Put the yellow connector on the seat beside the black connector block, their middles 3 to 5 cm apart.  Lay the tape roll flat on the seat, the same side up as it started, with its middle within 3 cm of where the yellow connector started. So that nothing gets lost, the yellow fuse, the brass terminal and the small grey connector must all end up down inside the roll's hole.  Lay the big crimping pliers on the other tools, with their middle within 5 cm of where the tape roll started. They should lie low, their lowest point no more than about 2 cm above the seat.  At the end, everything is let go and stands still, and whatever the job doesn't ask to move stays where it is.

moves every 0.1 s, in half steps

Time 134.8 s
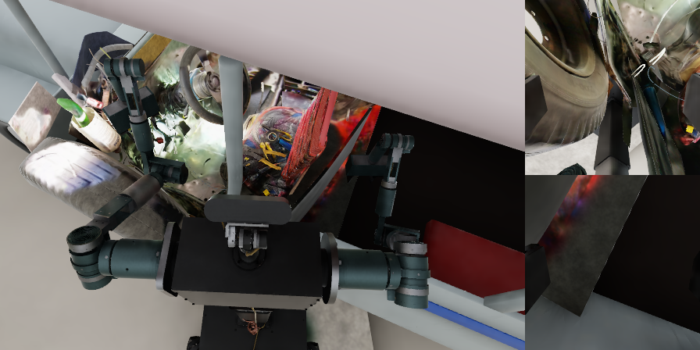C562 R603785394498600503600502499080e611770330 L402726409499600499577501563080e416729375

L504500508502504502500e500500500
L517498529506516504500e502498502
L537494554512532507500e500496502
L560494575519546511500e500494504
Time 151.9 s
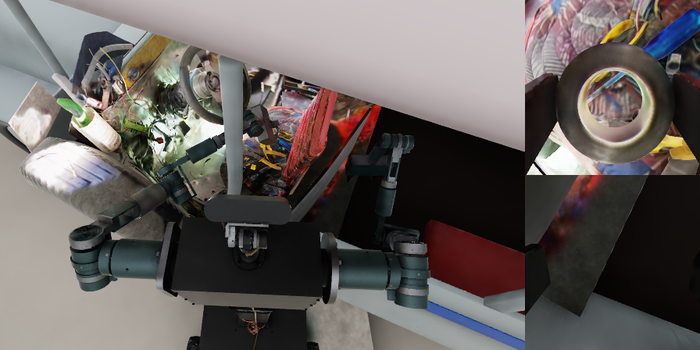C562 R603785394498600503600502499080e611770330 L517788456537586536522530407060e426732372

L489538436483530511490e490510498
L488538424482536509490e488512499
L490534416480540507490e486514497
L489530408478544505490e490514496
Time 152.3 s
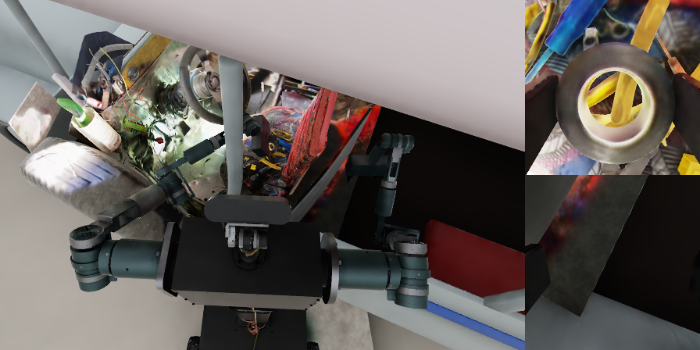C562 R603785394498600503600502499080e611770330 L515796441538591515496518402060e424734372

L489520404480546501490e488514497
L491514400480550497490e486516497
L489506402480550493490e488512497
L491496406481548489490e488512497
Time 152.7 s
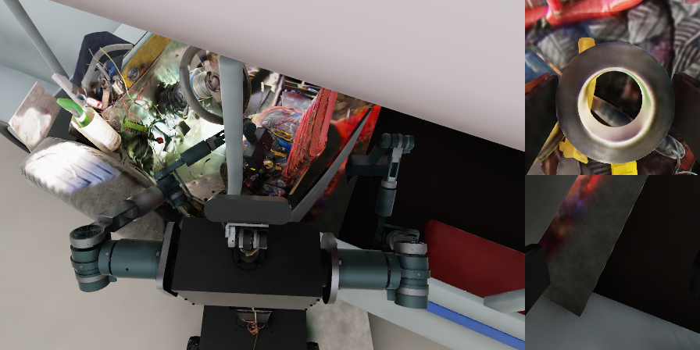C562 R603785394498600503600502499080e611770330 L513798417540590482456502410060e421737371

L490492414485546487490e488512497
L490488424487542487490e492510496
L489486434487536487490e494508496
L491486448489530487490e494506498
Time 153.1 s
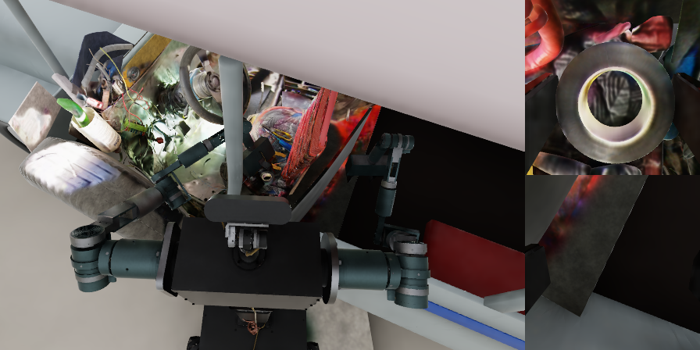C562 R603785394498600503600502499080e611770330 L512796401540583461431500428060e419739370

L492488462494522490490e496506498
L495494478498512494490e496504498
L500498492e498502500
hold
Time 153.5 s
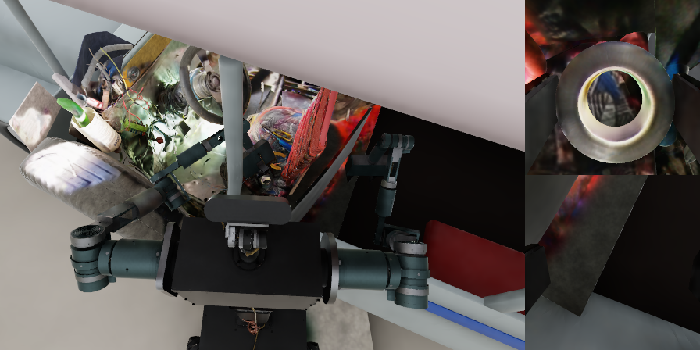C562 R603785394498600503600502499080e611770330 L511794397540580456425501434060e418740370

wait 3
L500512500
L500524500
L500528500
L500528500e496494506
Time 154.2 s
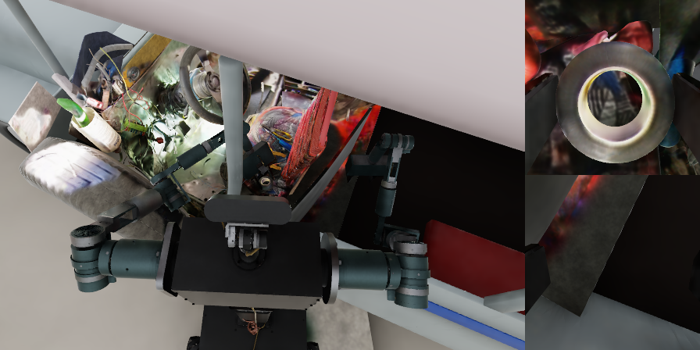C562 R603785394498600503600502499080e611770330 L511799397541580456425502433060e418741370

L500524500e494492506
L498526502
L498528500
L500528500
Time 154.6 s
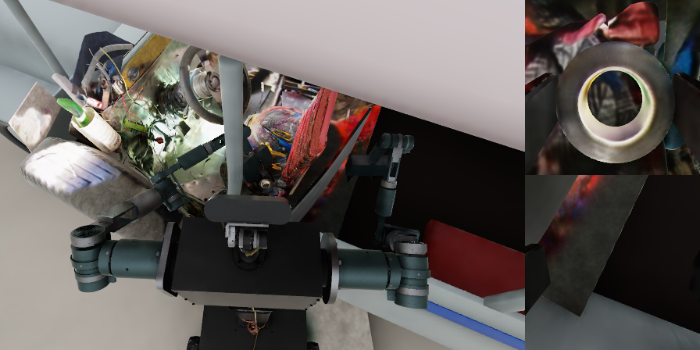C562 R603785394498600503600502499080e611770330 L510804397540580456425502434060e418740370

L500528500
L502524500
L502518500
L500514498
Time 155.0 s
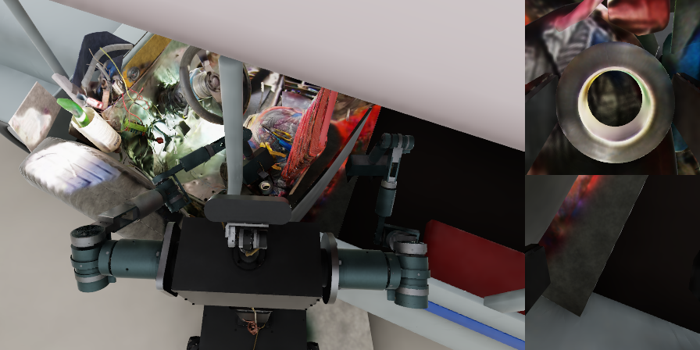C562 R603785394498600503600502499080e611770330 L511809397540580456425501434060e420741369

L500508500
L500506500
L500502500500500500514
L500500500500500500514
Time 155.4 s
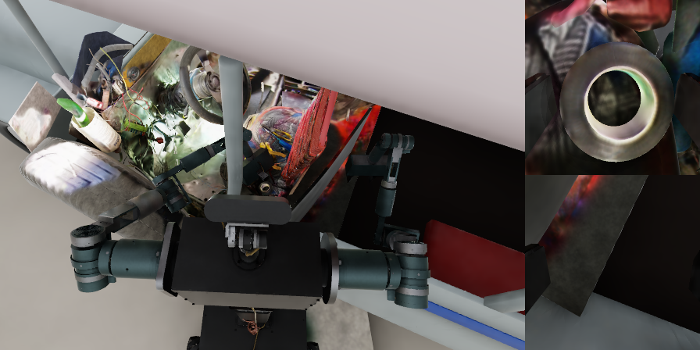C562 R603785394498600503600502499080e611770330 L510810397540580456425501434071e420741369

L500500500500500500506
hold
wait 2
L494490506
L491480510
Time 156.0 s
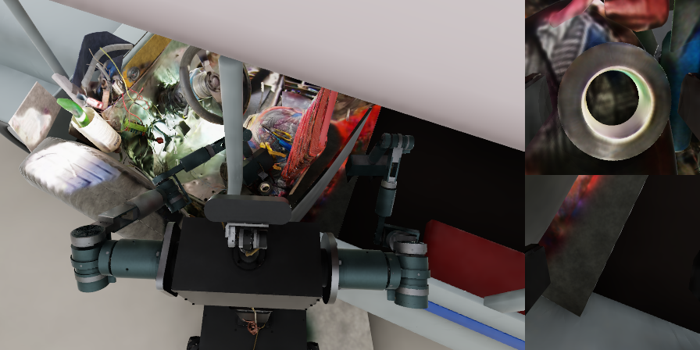C562 R603785394498600503600502499080e611770330 L510809397540580456425501434074e420741369

L489478513
L493484510
L494482506500498500460
L496476504500500500460e485488511
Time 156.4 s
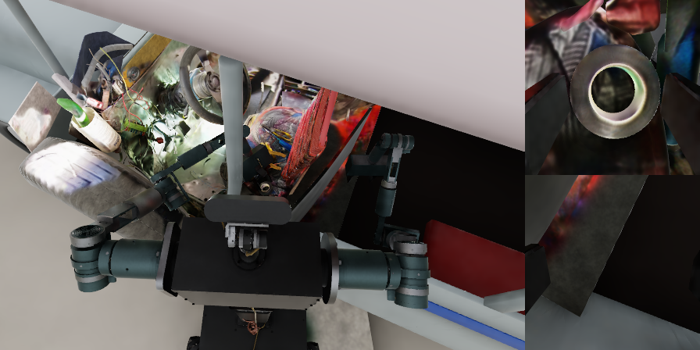C562 R603785394498600503600502499080e611770330 L509805399540580456425501434046e418739371

L496474506500500500470e487484513
L494472508502500500484
L494474504500500500493
L496486502
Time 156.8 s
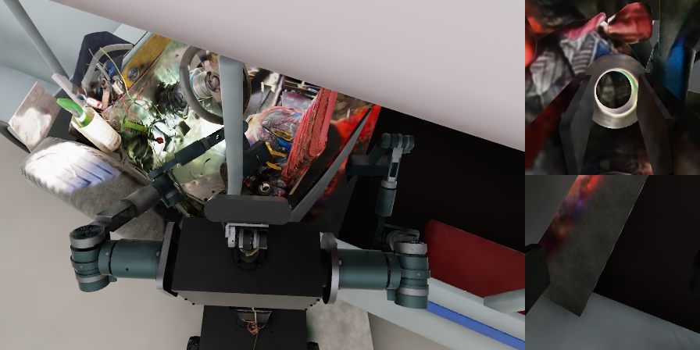C562 R603785394498600503600502499080e611770330 L508800400540580456425501434024e416737372

hold
hold
hold
L498502506502498502500e500502500
L489510521506494508500e502502498
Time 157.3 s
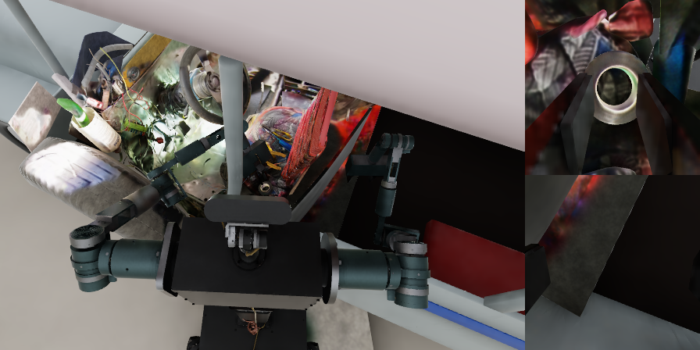C562 R603785394498600503600502499080e611770330 L507800401539582458426501433024e416737372

L480516537513490515500e506500498
L471518554517486521500e510498498
L465516566519482525500e512498497
L460510574523478527500e514498497
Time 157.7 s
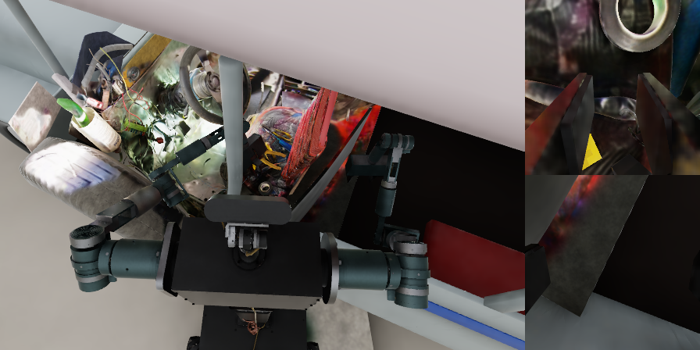C562 R603785394498600503600502499080e611770330 L499804414528593474435499424024e418737372

L458504576523476525500e512500497
L456500578523474525500e514498497
L459494572523476523500e514498497
L465490562521480517500e510500498
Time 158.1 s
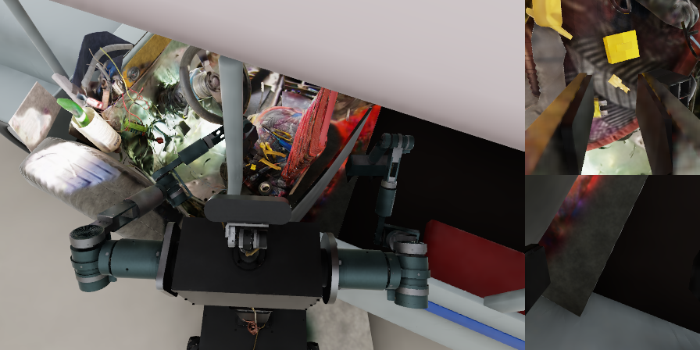C562 R603785394498600503600502499080e611770330 L490804431513599496449503414024e421737371

L474488543517484511500e504502498
L483492525510490507500e504502498
L494498510e504500500
hold
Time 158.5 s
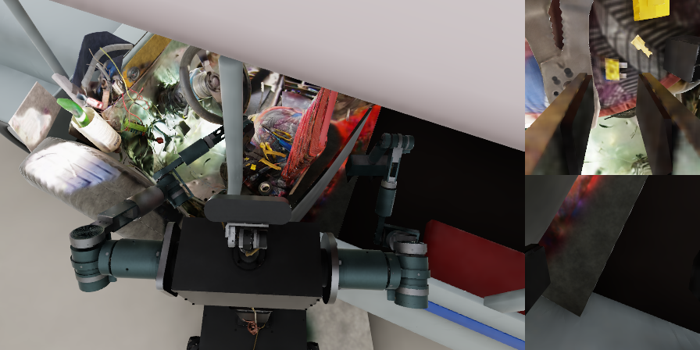C562 R603785394498600503600502499080e611770330 L487802436509600503455507411024e421737371

hold
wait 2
L502506498
L502514498
L502516500
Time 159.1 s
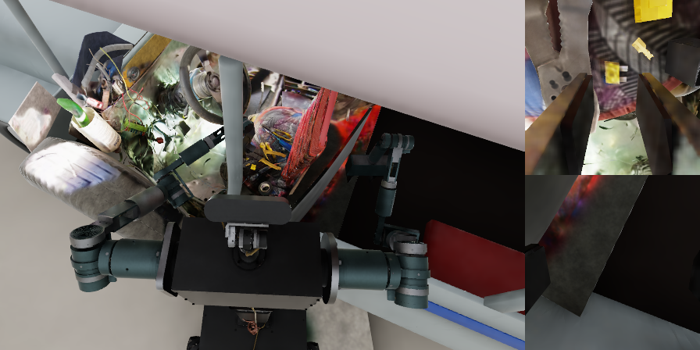C562 R603785394498600503600502499080e611770330 L487804436509600503455507411024e421737371

L500514500498500498500e489488511
L500512500e485486513
L496508504
L498510500
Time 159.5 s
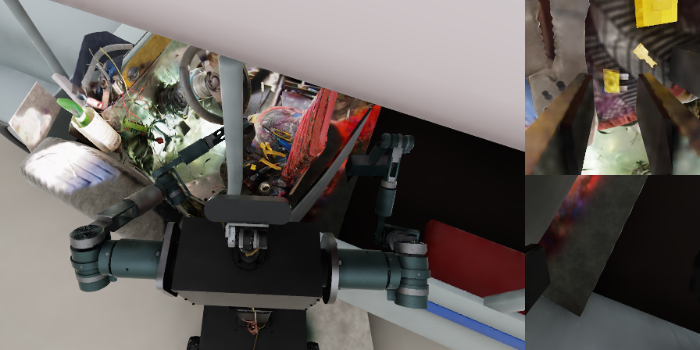C562 R603785394498600503600502499080e611770330 L488806436510599502455507411024e420736372

L500510500
L500508500
L500506500
L500506500e492492506
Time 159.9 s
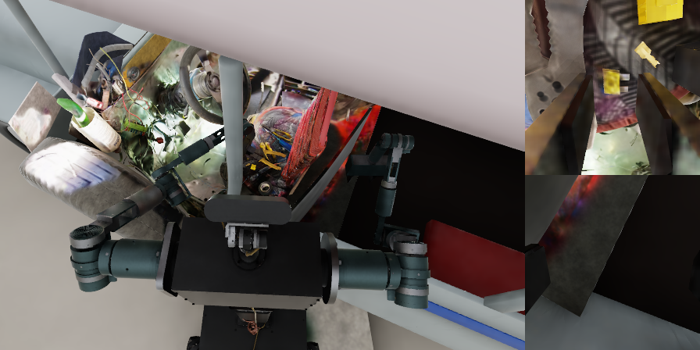C562 R603785394498600503600502499080e611770330 L488808435511599502455506411024e420736372

L500506500e492492506
L496504502
L498506500
L500506500
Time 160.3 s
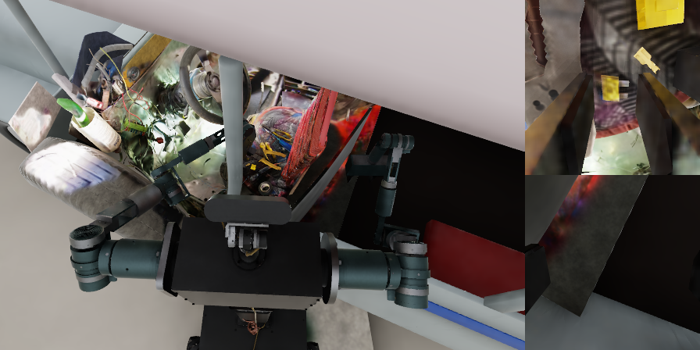C562 R603785394498600503600502499080e611770330 L488809436510599502455507411024e420735373

L500504500
L500504500
L500504500
L500504500
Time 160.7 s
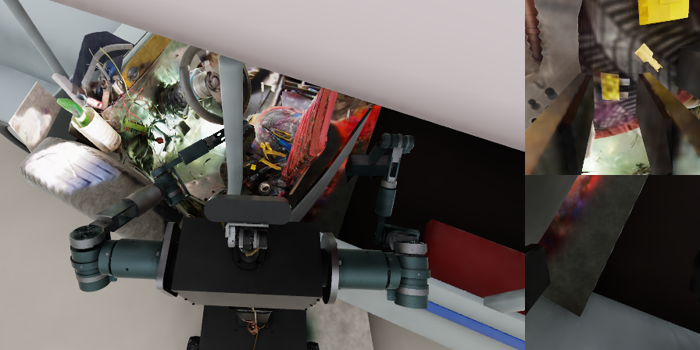C562 R603785394498600503600502499080e611770330 L488809436510599502455507411024e420735373

L500506500
L500506500
L500504500
L500504500
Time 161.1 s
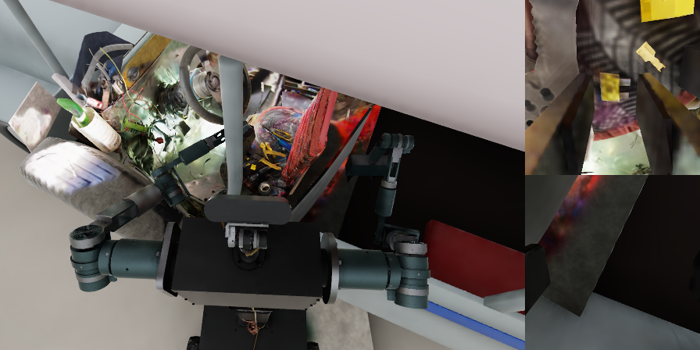C562 R603785394498600503600502499080e611770330 L488810436510599502455507411024e420735373

hold
hold
hold
hold
L500508498
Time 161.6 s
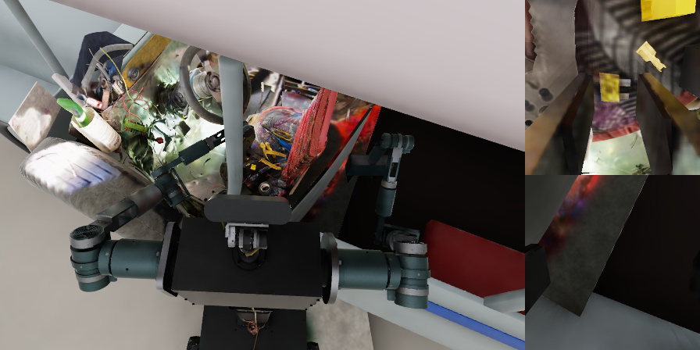C562 R603785394498600503600502499080e611770330 L488811436510599502455507411023e420735372

L500516498
L500512498
L500506500
L500508500
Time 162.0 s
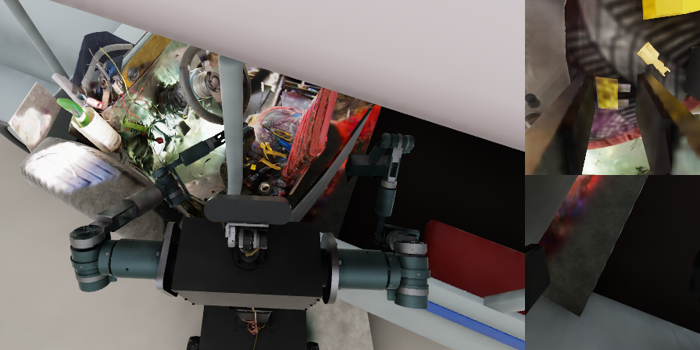C562 R603785394498600503600502499080e611770330 L488813436510599502455507411023e420736372

L500504500500498500484
L500500500500498500484
hold
hold
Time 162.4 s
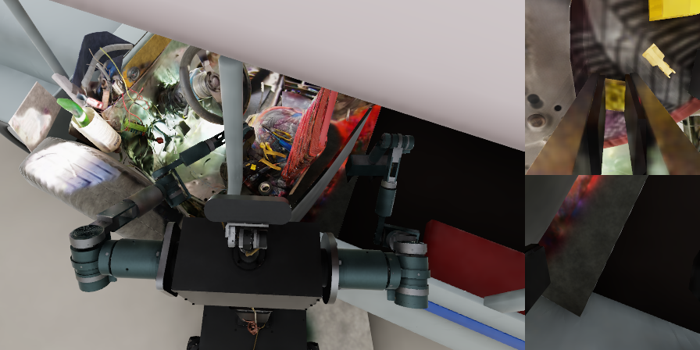C562 R603785394498600503600502499080e611770330 L488813436510599503456507410010e420736372

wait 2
L500488500
L500476500
L500472502
L500474502
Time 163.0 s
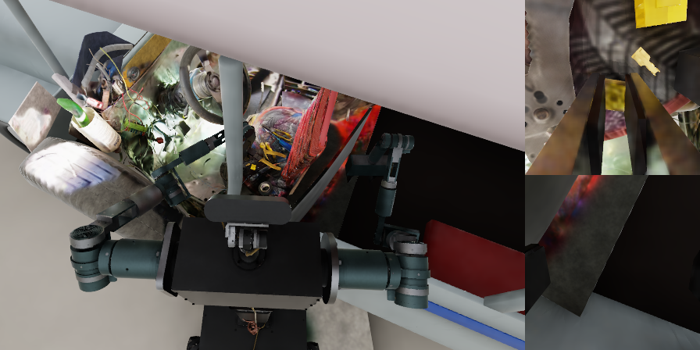C562 R603785394498600503600502499080e611770330 L488810435510600502455506411010e420735372

L500474502
L500474502
L500486502
L500496502
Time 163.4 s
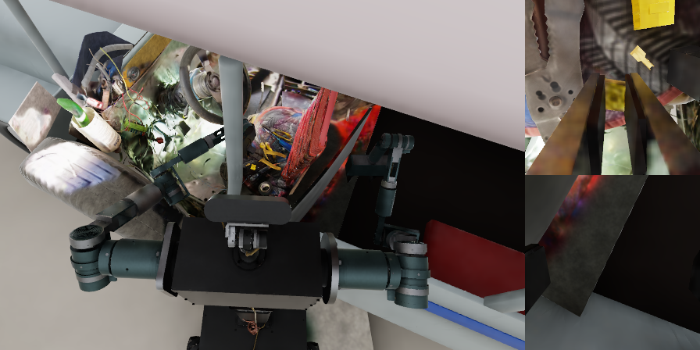C562 R603785394498600503600502499080e611770330 L488806435509600502455506411010e419734373

hold
hold
L504500496498498498500e500502498
L515500479496494498500e504510494
L530502458494488498500e507518488
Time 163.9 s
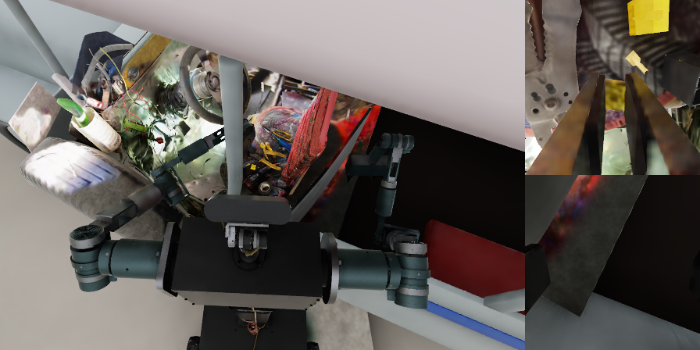C562 R603785394498600503600502499080e611770330 L488806434510600501458505409010e419735373

L541504440492482498500e509526484
L548500426492478498500e513532479
L550498419490476496500e513534475
L552496413488474497500e517534473
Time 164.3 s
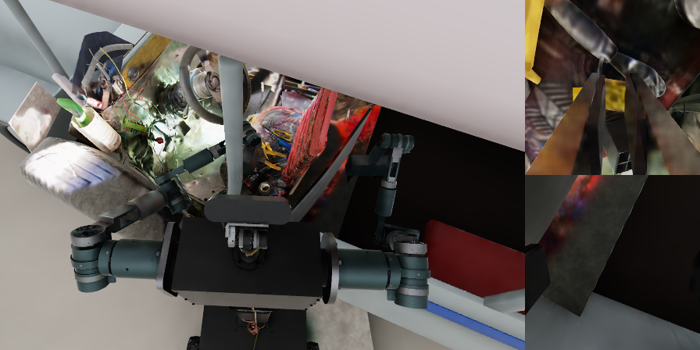C562 R603785394498600503600502499080e611770330 L499806417512599495477498403010e422742368

L548492416490474498500e517532473
L542488424490476498500e515528475
L533488434492480498500e513524477
L526490451494484498500e509520482
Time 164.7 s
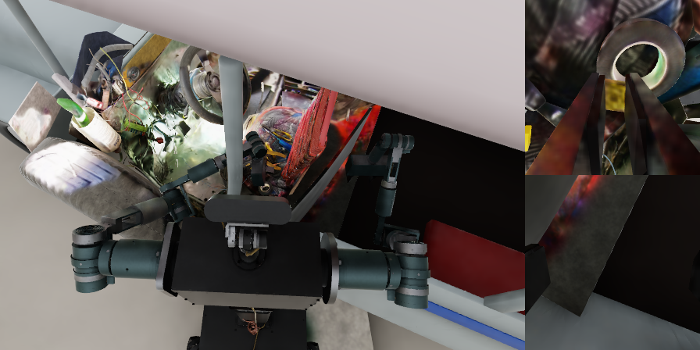C562 R603785394498600503600502499080e611770330 L507803402514599491494492401010e425747363

L515494469496490498500e505512488
L505498488e502504496
hold
hold
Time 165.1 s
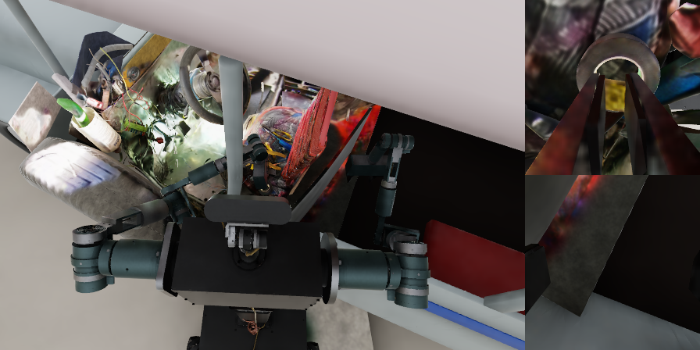C562 R603785394498600503600502499080e611770330 L508803399515598490496491400010e426749362

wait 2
L502510500
L506518498
L504518496
L502514498
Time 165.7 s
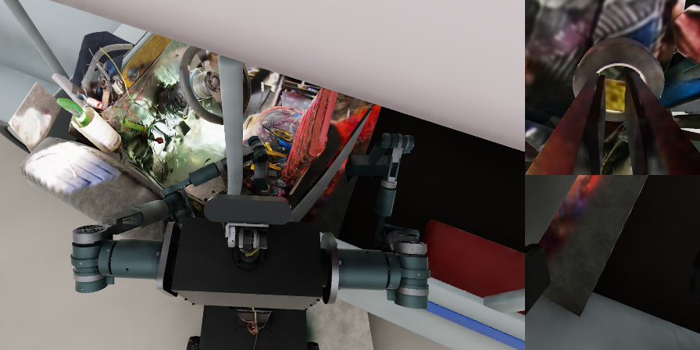C562 R603785394498600503600502499080e611770330 L509806399515598491497491400010e426749361

L502514498
L500510500
L500506500
L500502500500500500508
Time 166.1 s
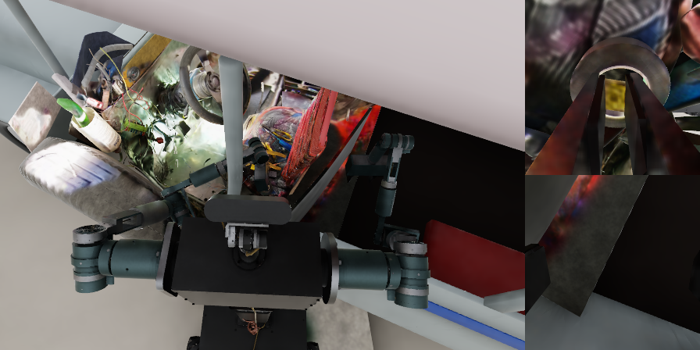C562 R603785394498600503600502499080e611770330 L509807399515598491497491400010e426750361

L500500500500500500508e496494506
Le496494506
hold
hold
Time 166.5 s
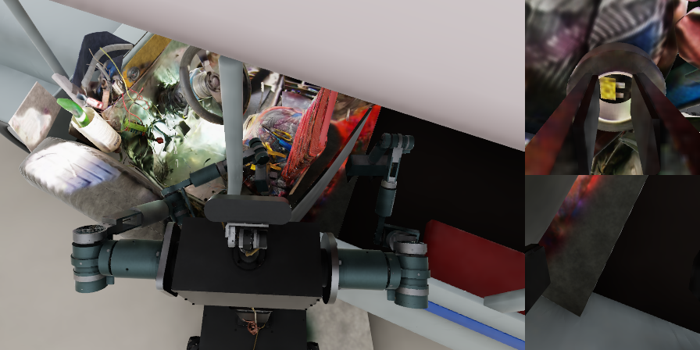C562 R603785394498600503600502499080e611770330 L510807398516598491496491400017e426749361

hold
L498488500
L496476502
L496474504
L498480502
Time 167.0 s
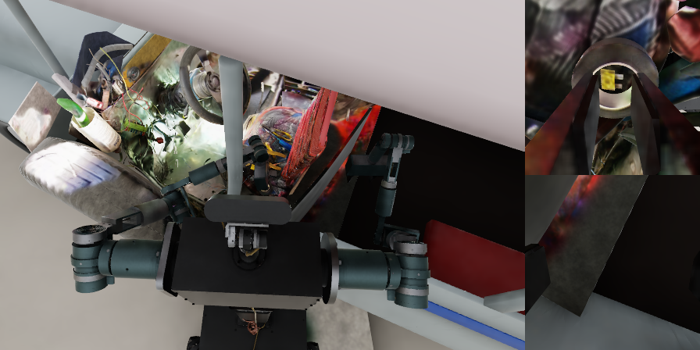C562 R603785394498600503600502499080e611770330 L509804399515598490496491400017e426748362

L498482502
L496478502
L498486502
hold
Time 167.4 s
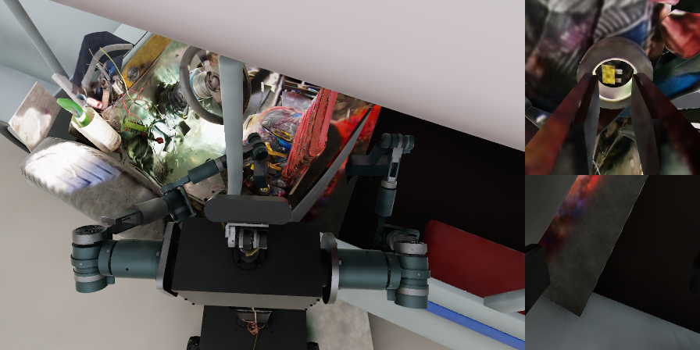C562 R603785394498600503600502499080e611770330 L509800399515598491496491400017e425747363

hold
hold
L498502502500496500500e500498502
L491502510498488502500e498496504
L481504521494476506500e496492506
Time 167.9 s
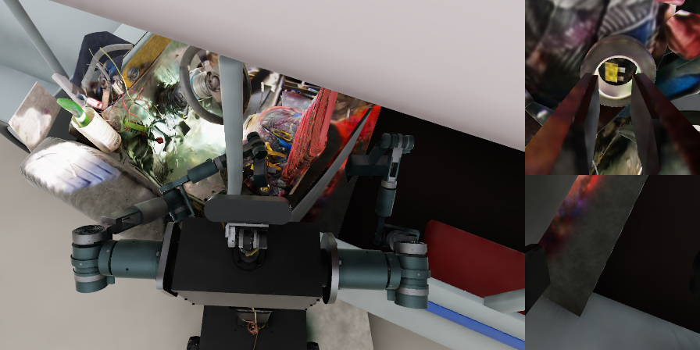C562 R603785394498600503600502499080e611770330 L508800400515598491500491400017e425747363

L474506531492462506500e493490510
L466506538492452508500e487490513
L456508544493446510500e485488513
L456506546492444508500e485488515
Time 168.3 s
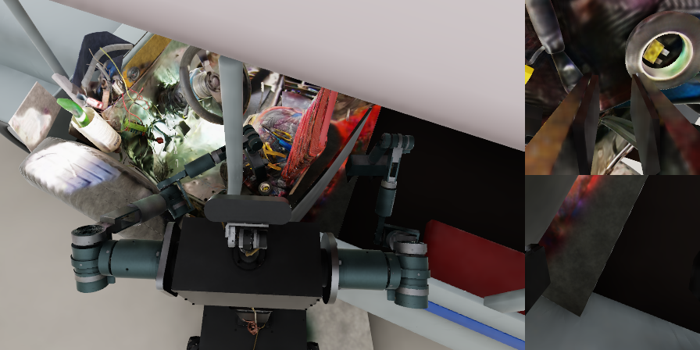C562 R603785394498600503600502499080e611770330 L499802409512599489539485409017e423744366

L452504546490440508500e485486515
L450502547491438510500e485482515
L454502542491440510500e487482515
L456502538490444508500e487484513
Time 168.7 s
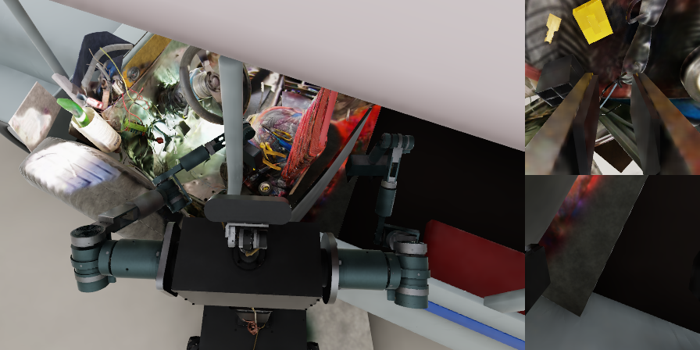C562 R603785394498600503600502499080e611770330 L490803417510599487573484434017e420741369

L460500534492450508500e487488511
L467498528494458506500e488488509
L475498521496470504500e490492506
L485500513498482502500e494496504
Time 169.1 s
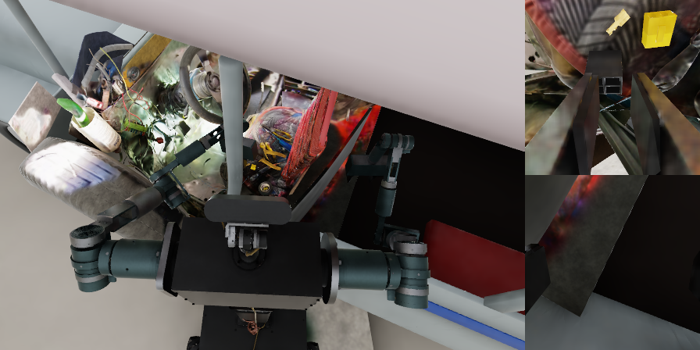C562 R603785394498600503600502499080e611770330 L483803423510598486591485461017e418739371

L494500504500492500500e498498502
hold
hold
hold
hold
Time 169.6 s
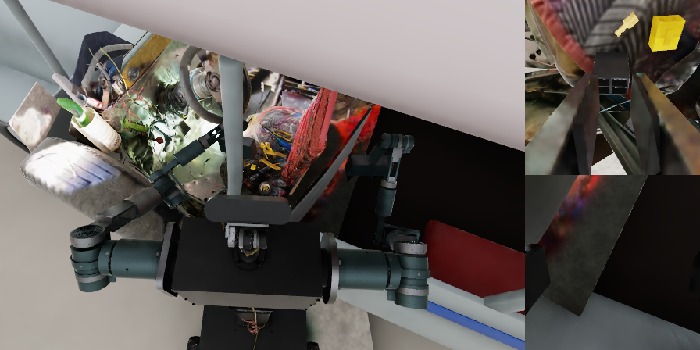C562 R603785394498600503600502499080e611770330 L482803423510599486592486463017e417739371

L500512500500502500522
L500524500500502500522
L500520500500500500505
L502518498e490492508
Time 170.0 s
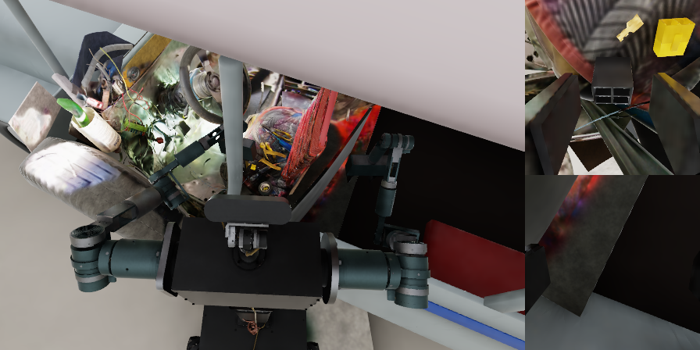C562 R603785394498600503600502499080e611770330 L483806423511598486592484463039e417740371

L502520498e488490509
L496520500
L500518498
L502516496
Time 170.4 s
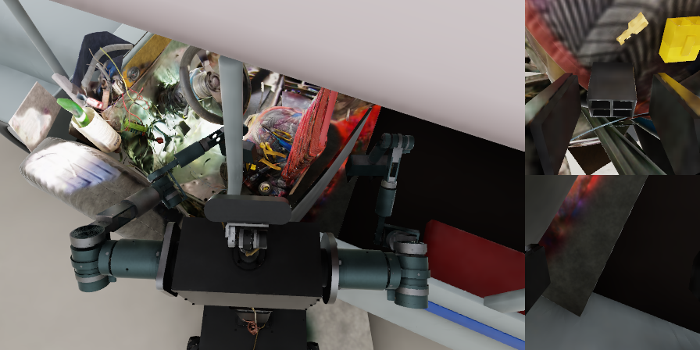C562 R603785394498600503600502499080e611770330 L483809423511598486592485463039e416739371

L500510498
L500508498
L502510498
L502512498e498494504
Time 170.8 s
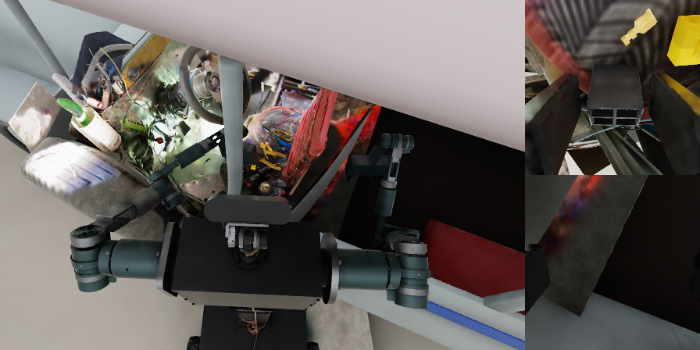C562 R603785394498600503600502499080e611770330 L483812422511598486592485463039e416740371

L500508498e496492506
L498504500
L500502502500500500478
L500500500500500500478
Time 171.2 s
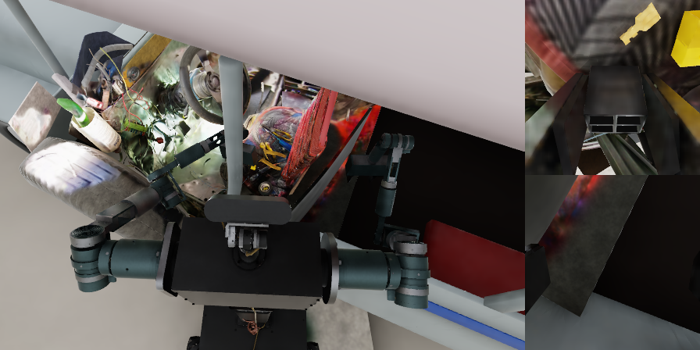C562 R603785394498600503600502499080e611770330 L482814422510598486592485463027e415739371

L500498500500500500490
L500500500500500500491
L500500500500500500491
L500494500
L500488500
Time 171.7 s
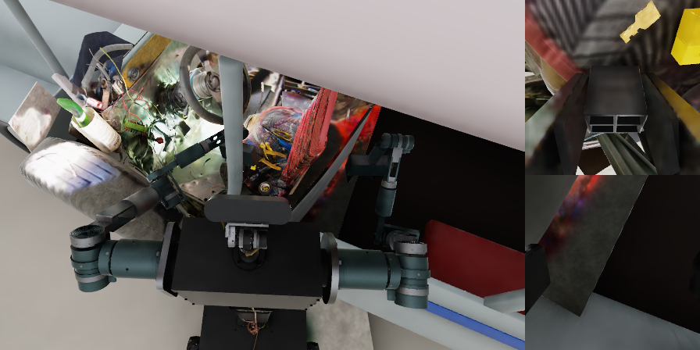C562 R603785394498600503600502499080e611770330 L482813422510598486592485463027e416739372

L504490500498502502490
L504498500496502504490
L506498500496502504490
L506498500496502502490
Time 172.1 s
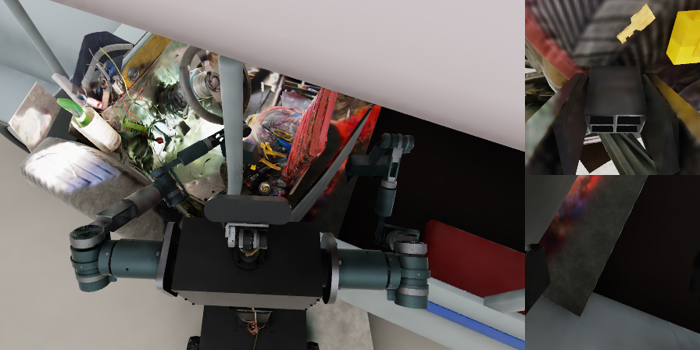C562 R603785394498600503600502499080e611770330 L483812422507598483592487462027e419736372

L506498500496502502490
L504498498
L506498500498502502490
L504500500496502504490e524476505
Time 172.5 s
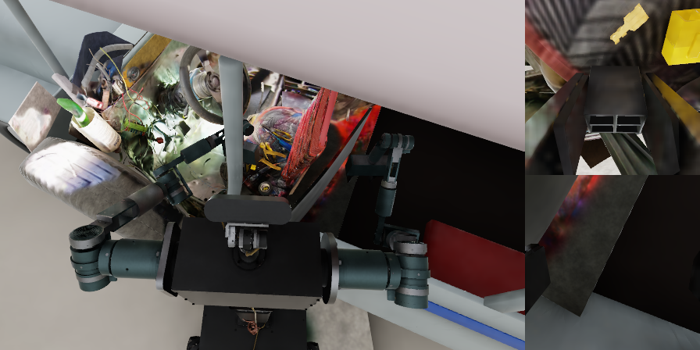C562 R603785394498600503600502499080e611770330 L484812422505598481592487462027e423733373

L506496498
L504496500496502502490
L504500500496502502490e530474501
L504500500496502504490
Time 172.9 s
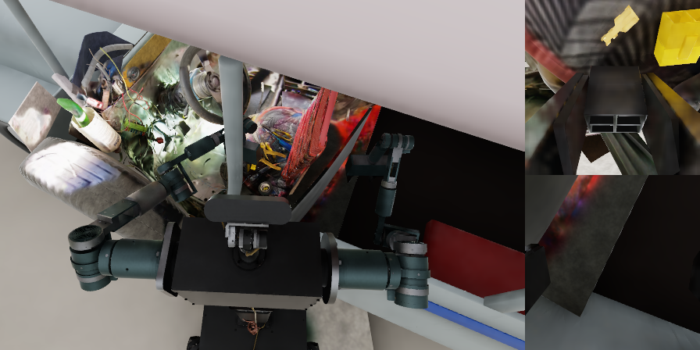C562 R603785394498600503600502499080e611770330 L484812422503597478591488461027e427728373

L506498500
L506496500
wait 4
L500502500
L502506500
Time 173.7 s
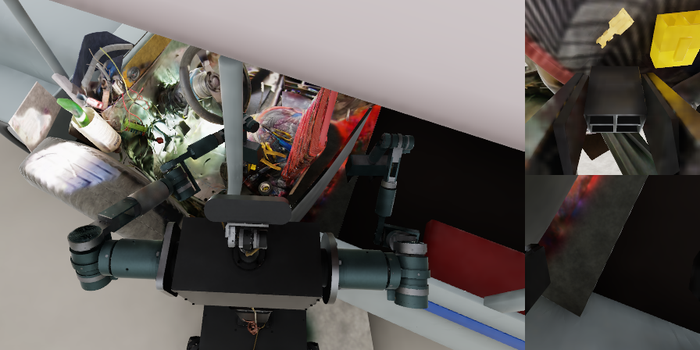C562 R603785394498600503600502499080e611770330 L485812422502597477591489460027e430726373

L502508498e514492497
L502508498
L500506500500500502514e514492497
L500502500500500502509e512492497
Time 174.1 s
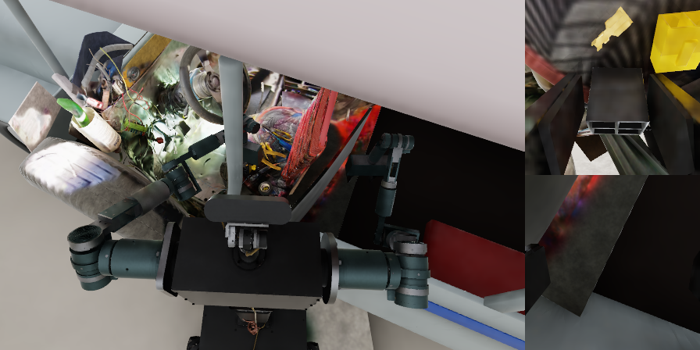C562 R603785394498600503600502499080e611770330 L486813421502597477591489461036e431725373

hold
hold
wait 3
L500488502
L498476504
